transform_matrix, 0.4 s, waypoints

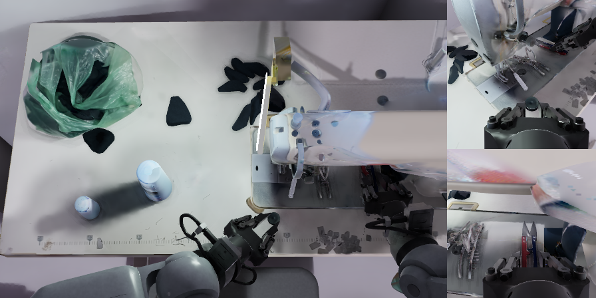R 418 -326 11, 74 9 -67, 11 -99 -1, 31. L 318 -113 56, 52 -54 -66, -73 -68 -2, 22. Camera 110 -16 1091, 32 0 -95, -1 -100 0
right matrix: 0.663 0.113 0.740 0.418 0.071 -0.994 0.088 -0.326 0.745 -0.006 -0.667 0.011; gripper: 0.031
left matrix: 0.443 -0.729 0.522 0.318 -0.492 -0.684 -0.538 -0.113 0.750 -0.018 -0.662 0.056; gripper: 0.022

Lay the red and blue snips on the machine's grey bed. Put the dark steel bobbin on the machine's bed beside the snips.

right matrix: 0.664 0.112 0.740 0.417 0.076 -0.994 0.082 -0.327 0.744 0.002 -0.668 0.012; gripper: 0.035
left matrix: 0.405 -0.760 0.509 0.321 -0.513 -0.649 -0.562 -0.184 0.757 -0.033 -0.652 0.044; gripper: 0.000
